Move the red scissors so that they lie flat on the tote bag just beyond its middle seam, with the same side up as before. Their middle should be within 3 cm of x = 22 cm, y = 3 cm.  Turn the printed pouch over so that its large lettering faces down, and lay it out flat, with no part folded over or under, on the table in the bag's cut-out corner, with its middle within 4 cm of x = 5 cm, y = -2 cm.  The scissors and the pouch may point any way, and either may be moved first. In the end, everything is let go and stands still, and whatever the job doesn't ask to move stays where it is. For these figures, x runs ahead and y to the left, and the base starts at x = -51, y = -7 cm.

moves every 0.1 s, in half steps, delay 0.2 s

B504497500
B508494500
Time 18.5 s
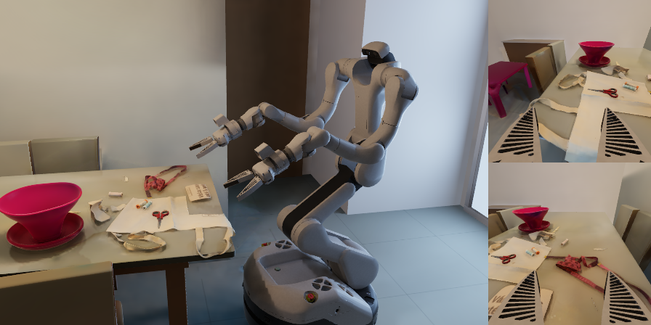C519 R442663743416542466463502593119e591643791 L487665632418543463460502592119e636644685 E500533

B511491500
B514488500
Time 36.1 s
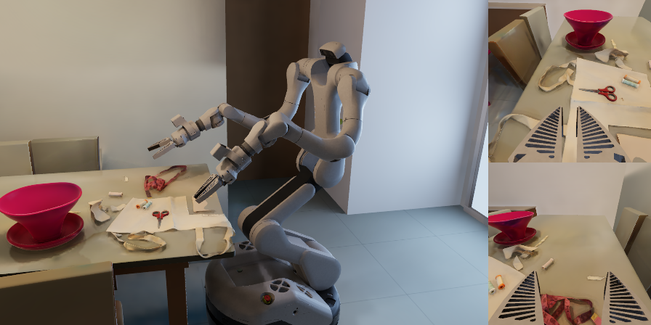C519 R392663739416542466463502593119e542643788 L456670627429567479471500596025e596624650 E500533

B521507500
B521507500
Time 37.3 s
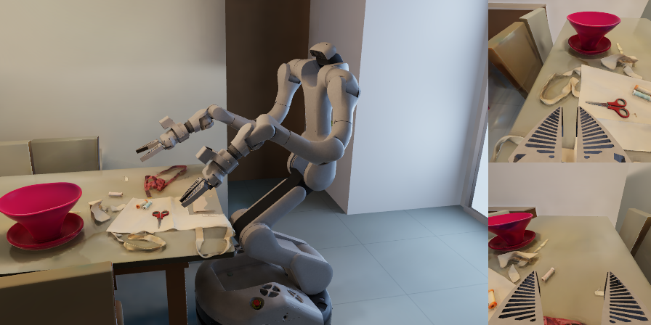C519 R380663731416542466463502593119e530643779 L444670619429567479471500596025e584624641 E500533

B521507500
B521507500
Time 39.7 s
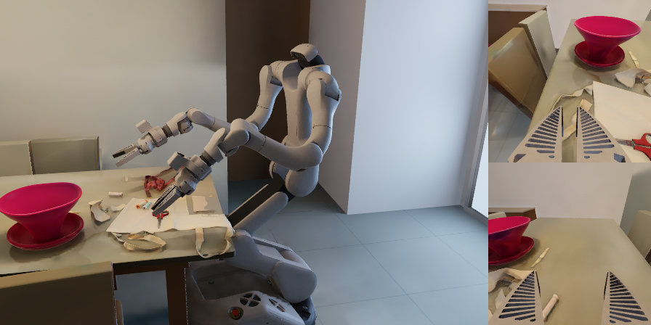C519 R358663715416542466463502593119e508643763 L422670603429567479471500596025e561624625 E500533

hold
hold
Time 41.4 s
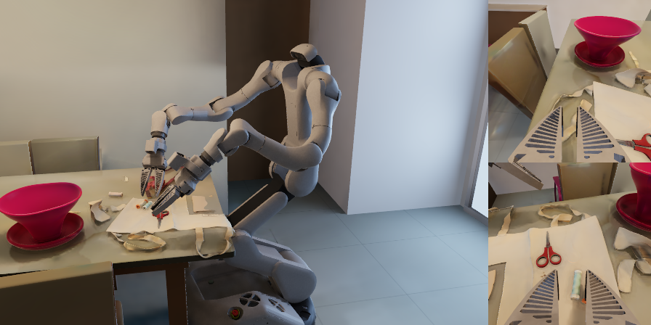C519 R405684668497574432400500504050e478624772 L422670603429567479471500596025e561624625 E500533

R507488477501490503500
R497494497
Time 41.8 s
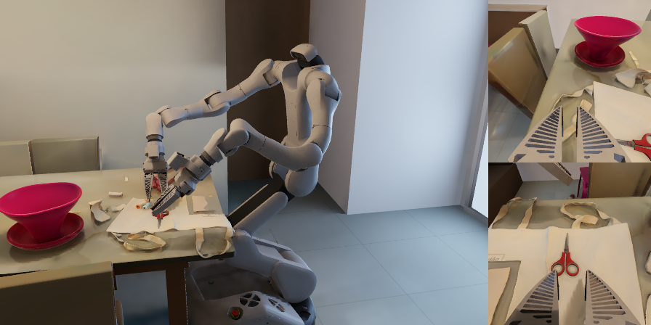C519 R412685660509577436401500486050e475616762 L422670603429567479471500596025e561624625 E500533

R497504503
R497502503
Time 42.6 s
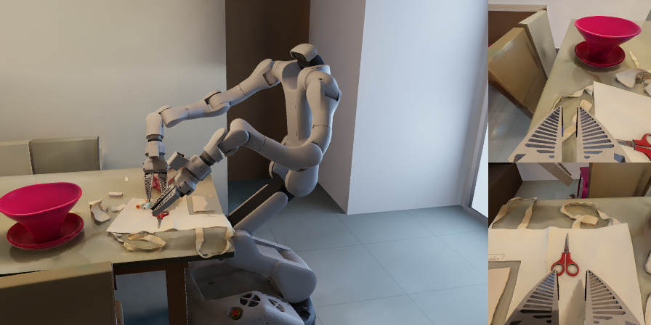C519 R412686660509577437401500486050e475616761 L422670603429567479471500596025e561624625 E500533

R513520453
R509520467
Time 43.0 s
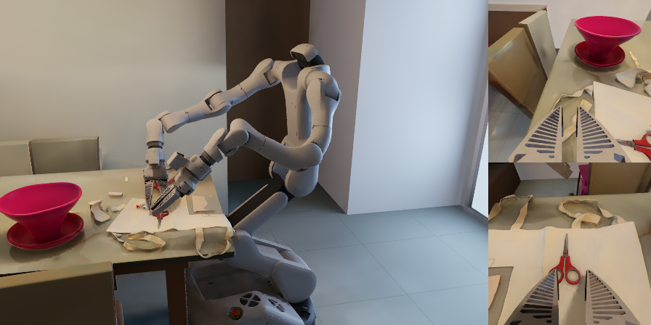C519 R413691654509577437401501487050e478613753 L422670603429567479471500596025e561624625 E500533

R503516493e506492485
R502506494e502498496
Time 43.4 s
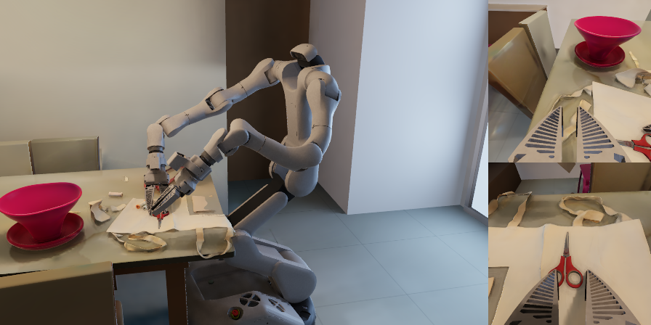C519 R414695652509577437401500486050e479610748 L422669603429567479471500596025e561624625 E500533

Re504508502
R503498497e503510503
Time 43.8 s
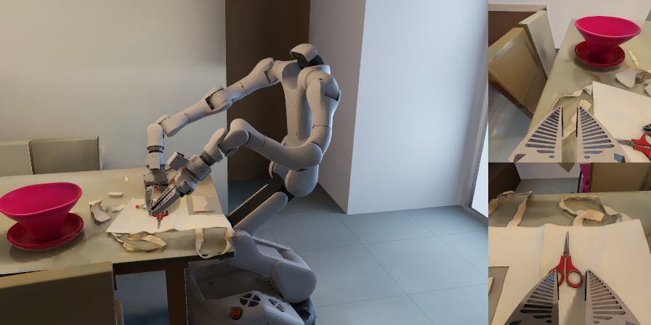C519 R414695652509577437401500486050e479610748 L422669603429567479471500596025e561624625 E500533

R504502500501502498494
R503500499500500500494
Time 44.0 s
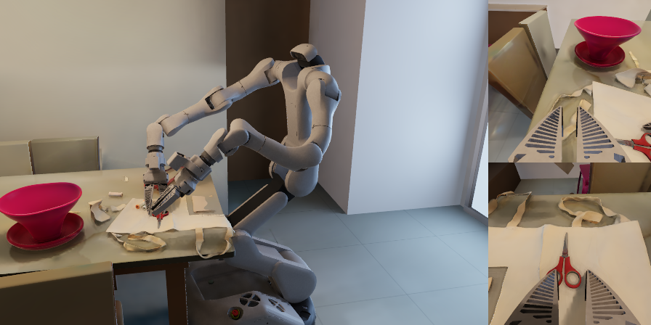C519 R413695652508577437401499486050e479610748 L422669603429567479471500596025e561624625 E500533

R500500500498500499488
R500500500500500500488
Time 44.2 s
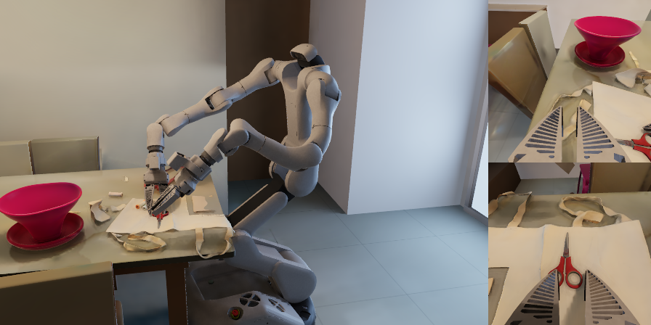C519 R414695652509577437401500486045e478610748 L422669603429567479471500596025e561624625 E500533

R502498496500500500488
R501498498500500500488
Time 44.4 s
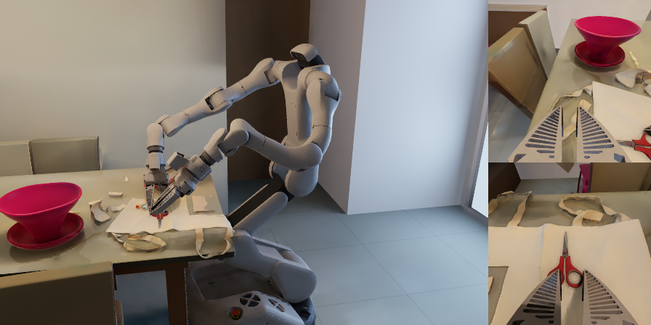C519 R414695652509577437401500486039e478610749 L422669603429567479471500596025e561624625 E500533

R497500501500500500494
R497500501500500500494
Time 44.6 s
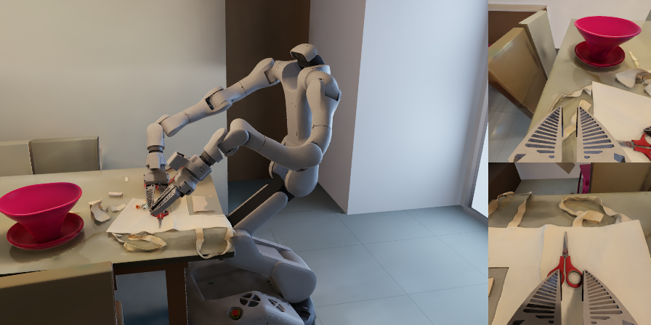C519 R414695652509577437401500486038e478610749 L422669603429567479471500596025e561624625 E500533

R500500500500500500494e498504506
R500500500500500500504e499506508
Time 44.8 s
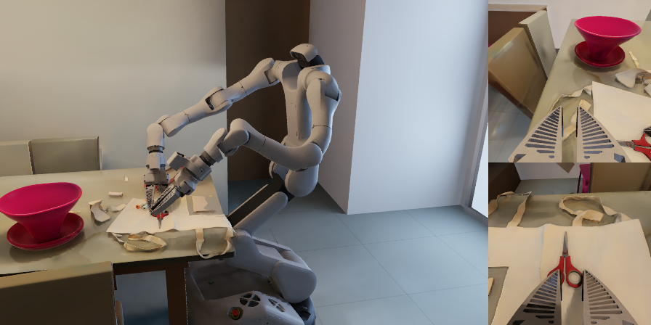C519 R414695652509577437401500487038e479610748 L422669603429567479471500596025e561624625 E500533

R494498504
hold
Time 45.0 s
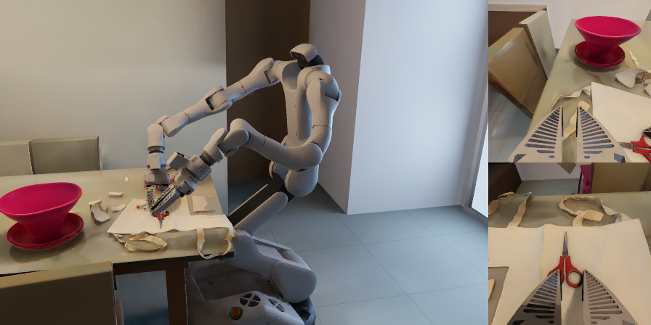C519 R414695652509577437401500486038e478610749 L422669603429567479471500596025e561624625 E500533

R504504500
R504504500
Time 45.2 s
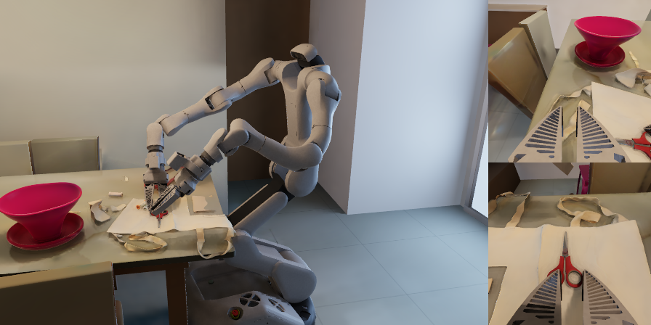C519 R413694652508577437401500487038e478610749 L422669603429567479471500596025e561624625 E500533

R501500498
hold
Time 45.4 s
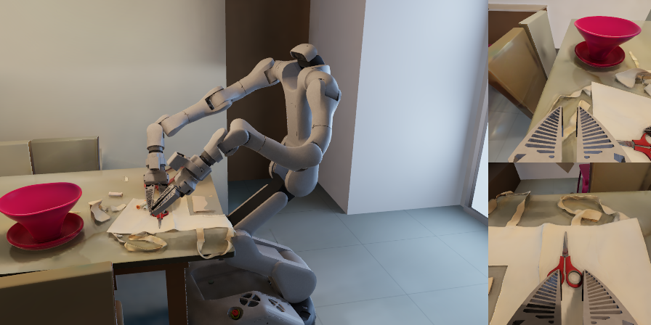C519 R414695652509577437401500487038e478610749 L422669603429567479471500596025e561624625 E500533

hold
hold
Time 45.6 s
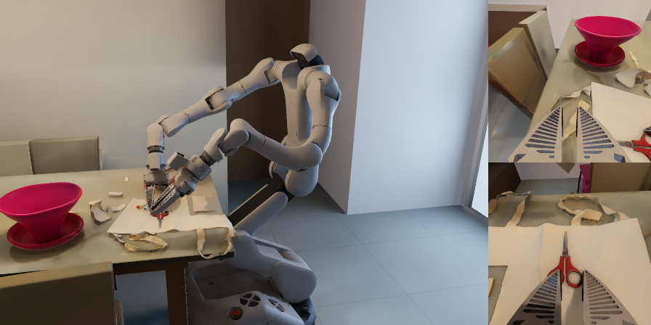C519 R414695652509577437401500487038e478610749 L422669603429567479471500596025e561624625 E500533

R501474503
R500448506
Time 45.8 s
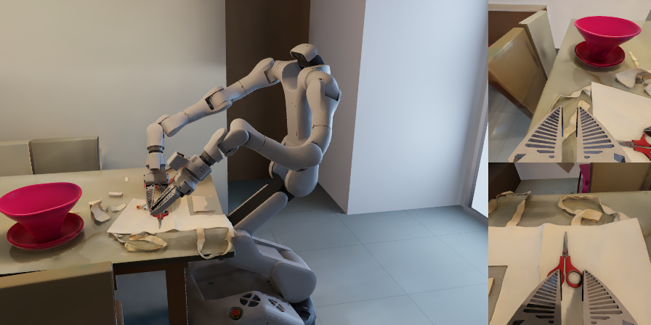C519 R414695652509577437401500487038e478610749 L422669603429567479471500596025e561624625 E500533

R500462537
R501482561
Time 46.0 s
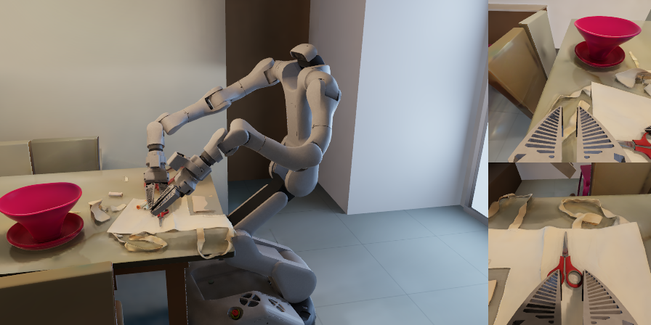C519 R414691651509577437401500486038e476611753 L422670603429567479471500596025e561624625 E500533

R500516558
R497538540
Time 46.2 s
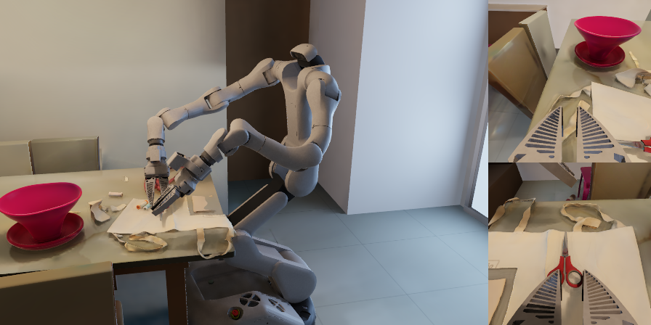C519 R415687655509577437401500485038e474614761 L422669603429567479471500596025e561624625 E500533

R499538517
R498530506
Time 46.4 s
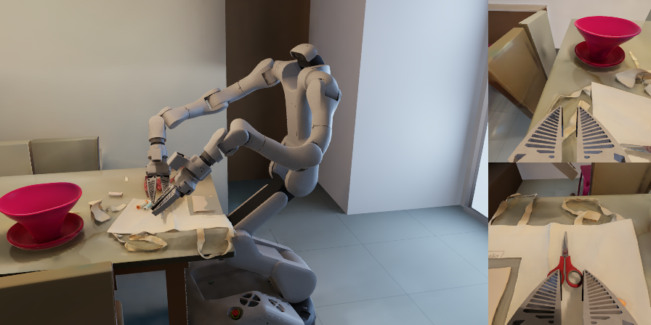C519 R415690660509577437401500486038e473616767 L422669603429567479471500596025e561624625 E500533

R497516501
R501506498
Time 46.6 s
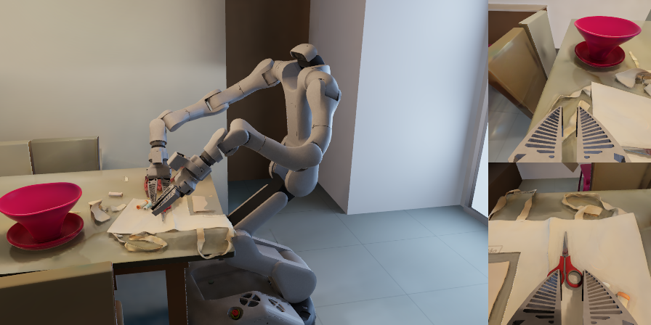C519 R415693662509577437401500486038e474618768 L422669603429567479471500596025e561624625 E500533

hold
hold
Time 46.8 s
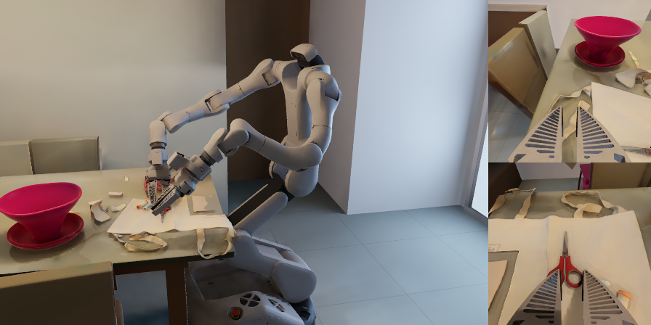C519 R415694662509577437401501487038e474618767 L422669603429567479471500596025e561624625 E500533

R500502500499500502514
R500502500499500502512
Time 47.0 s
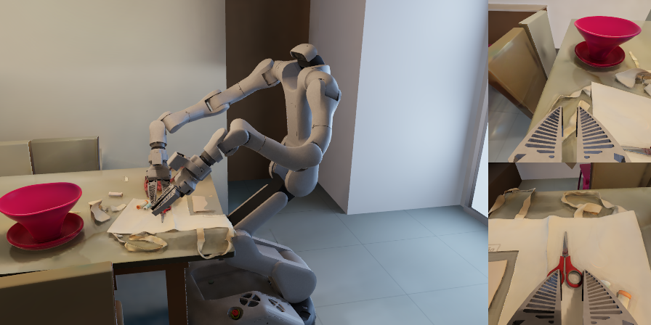C519 R415694662509577437401501487038e474618767 L422669603429567479471500596025e561624625 E500533

R497502501500500500508
R496500500
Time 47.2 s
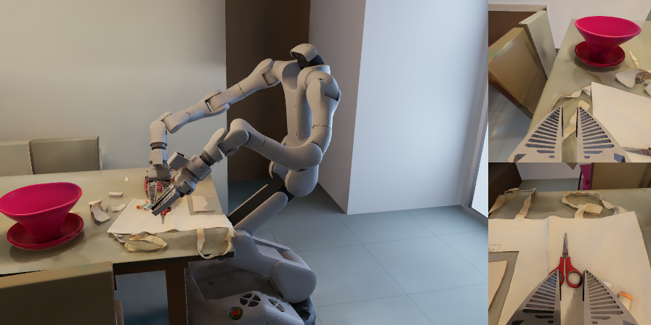C519 R415694661509577436401500486045e474618767 L422669603429567479471500596025e561624625 E500533

hold
hold
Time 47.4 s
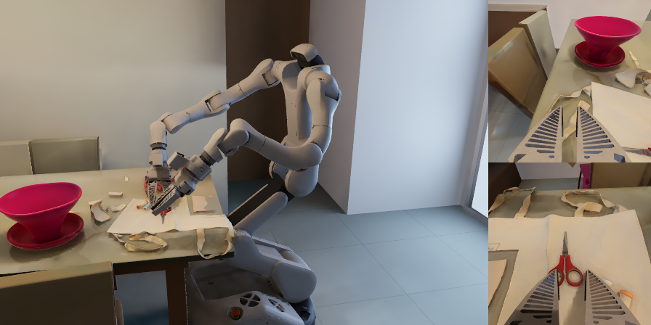C519 R415695662509577437401500487049e474618768 L422669603429567479471500596025e561624625 E500533

hold
hold
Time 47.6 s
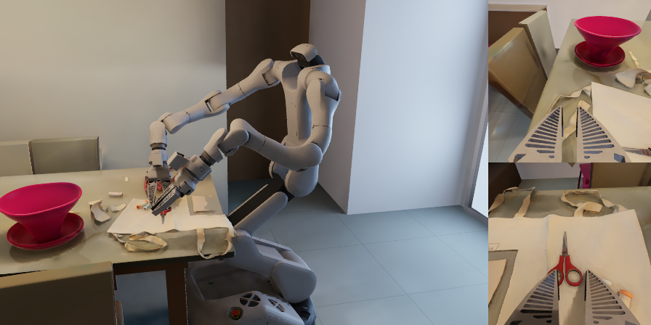C519 R415695662509577437401500487049e474618767 L422669603429567479471500596025e561624625 E500533

R500468500
R499436502
R493416523
R493410543
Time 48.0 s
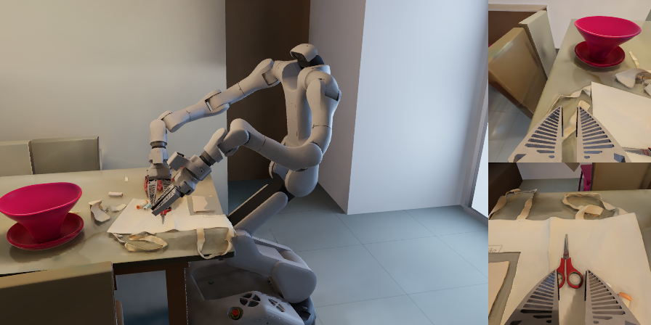C519 R415691661509577437401500486049e473618769 L422670603429567479471500596025e561624625 E500533

R487412575
R485418593
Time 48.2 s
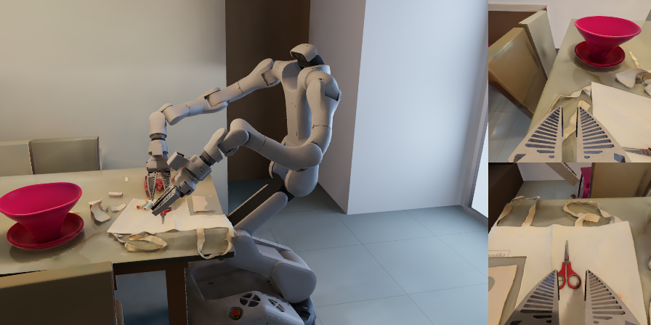C519 R415685662509577437401500486049e472616771 L422670603429567479471500596025e561624625 E500533

R486454566
R493486527
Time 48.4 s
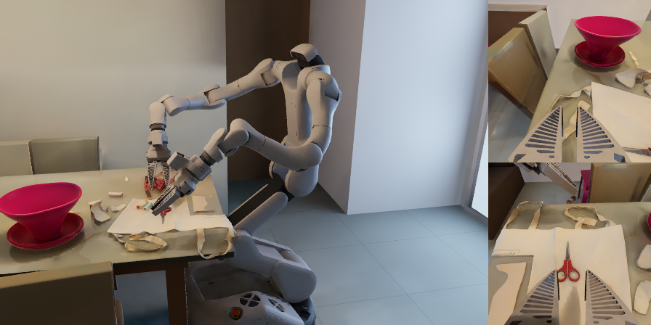C519 R414673671509577436401500485049e469614780 L422670603429567479471500596025e561624625 E500533

R503500503
R504500502
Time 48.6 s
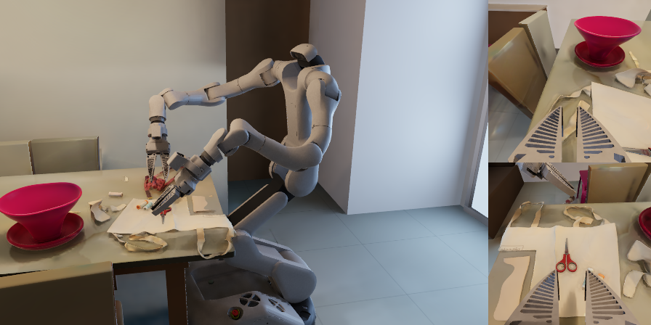C519 R413670676508577437401499486049e468613785 L422670603429567479471500596025e561624625 E500533

hold
hold
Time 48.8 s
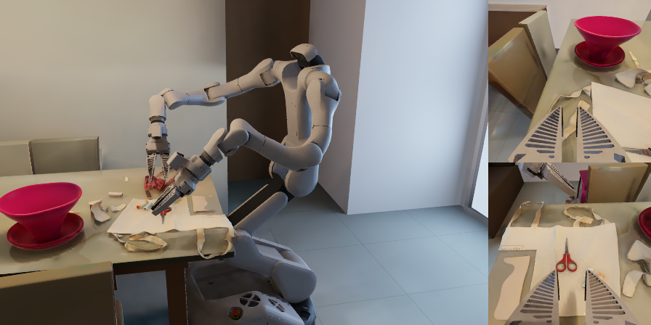C519 R413670676508577437401499486049e468613785 L422670603429567479471500596025e561624625 E500533

hold
hold
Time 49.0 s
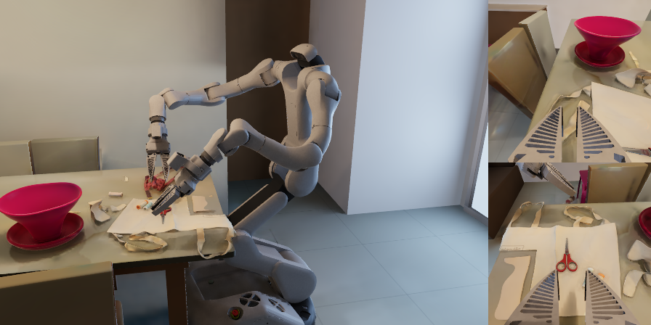C519 R413670676508577437401500486049e468613785 L422670603429567479471500596025e561624625 E500533

hold
hold
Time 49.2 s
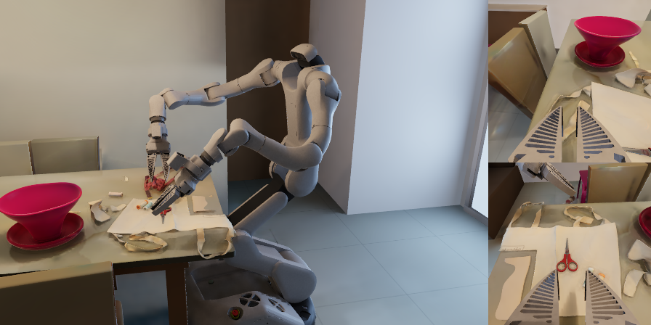C519 R413670676509577437401500486049e468613786 L422670603429567479471500596025e561624625 E500533

hold
hold
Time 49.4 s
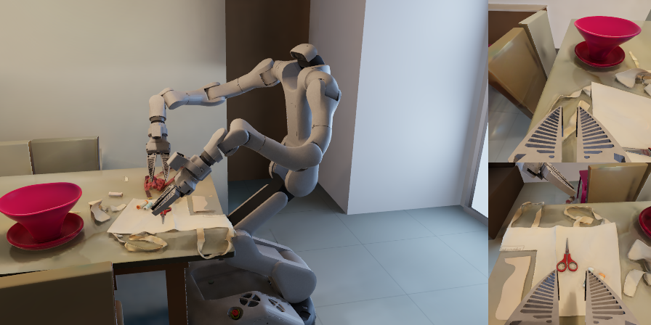C519 R413670676509577437401500486049e468613786 L422670603429567479471500596025e561624625 E500533

hold
hold
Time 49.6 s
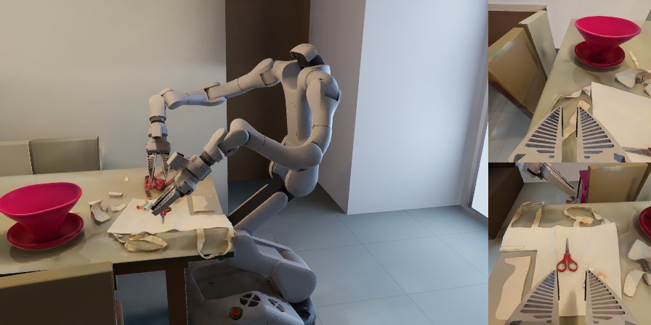C519 R413670677509577437401500487049e468613786 L422670603429567479471500596025e561624625 E500533

hold
hold
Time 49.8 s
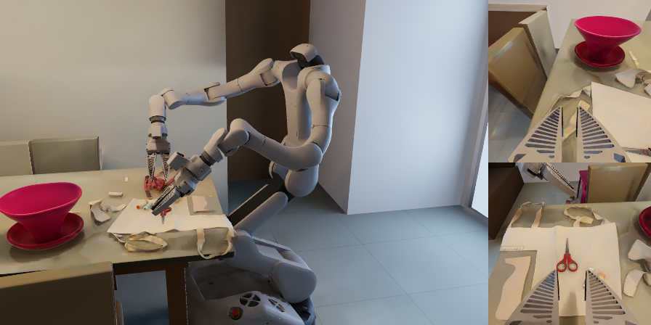C519 R413670676509577436401500487049e468613786 L422670603429567479471500596025e561624625 E500533

done
